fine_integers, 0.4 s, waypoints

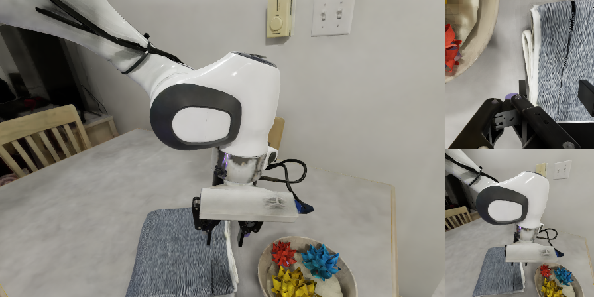R 520 -269 62, -12 16 -98, -58 79 20, 60. Camera 273 -465 429, 72 52 -45, 55 -83 -9
52020,-26863,6217,9527,-29104,-3002,5965

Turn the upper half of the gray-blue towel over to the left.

52481,-26202,5480,9698,-29025,-2992,5999
